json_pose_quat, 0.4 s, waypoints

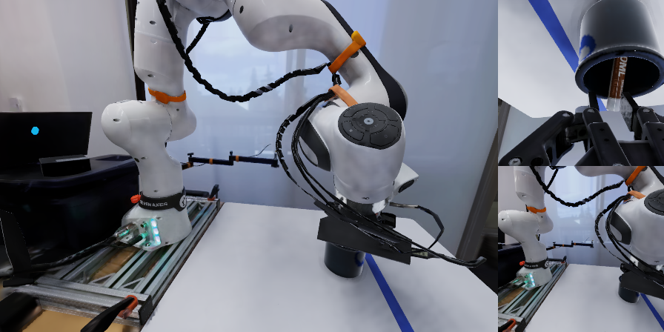R 524 -26 132, 24 58 -78, -94 35 -3, 29. Camera 339 -498 414, -17 95 -28, 98 17 0
{"arm": {"position": [0.524, -0.026, 0.132], "rotation": [0.281, -0.541, 0.772, 0.179], "gripper": 0.029}}

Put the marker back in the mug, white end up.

{"arm": {"position": [0.506, -0.028, 0.176], "rotation": [0.275, -0.532, 0.777, 0.193], "gripper": 0.073}}
